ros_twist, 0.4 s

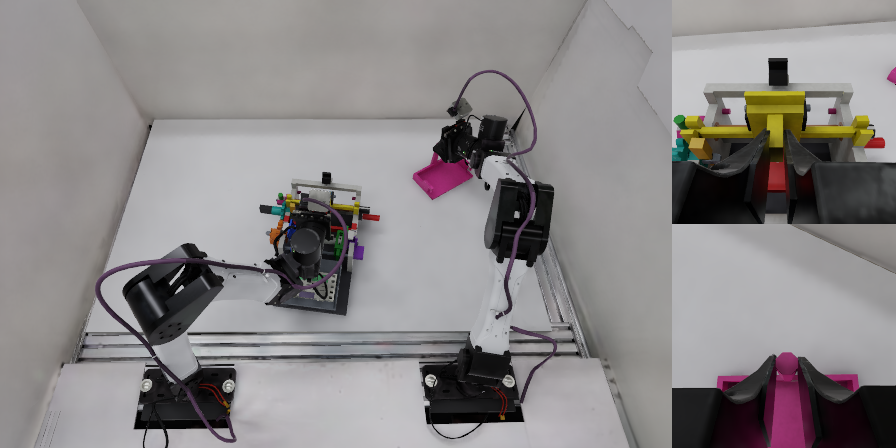R 609 -313 95, 78 48 -41, 52 -85 0, 16. L 368 17 159, 99 -15 -4, -15 -99 0, 12. Camera -170 -14 946, 53 -1 -85, -1 -100 0

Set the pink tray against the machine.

right_twist: {linear: {x: 0.000, y: 0.000, z: 0.000}, angular: {x: 0.00, y: 0.00, z: 0.00}}
right_gripper: {position: 0.000}
left_twist: {linear: {x: 0.019, y: -0.006, z: 0.004}, angular: {x: 0.08, y: 0.49, z: -0.01}}
left_gripper: {position: 0.005}
